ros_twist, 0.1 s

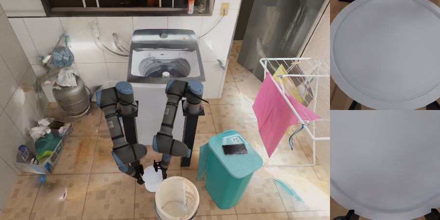R -216 -13 188, -2 12 -99, 98 18 1, 88. L -249 156 185, 9 -50 -86, -98 -18 0, 88. Camera -1206 22 2107, 68 -3 -73, -3 -100 1

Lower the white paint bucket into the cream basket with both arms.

right_twist: {linear: {x: -0.067, y: 0.042, z: 0.147}, angular: {x: 0.00, y: 0.00, z: 0.00}}
right_gripper: {position: 0.088}
left_twist: {linear: {x: -0.067, y: 0.040, z: 0.147}, angular: {x: 0.00, y: 0.00, z: 0.00}}
left_gripper: {position: 0.087}
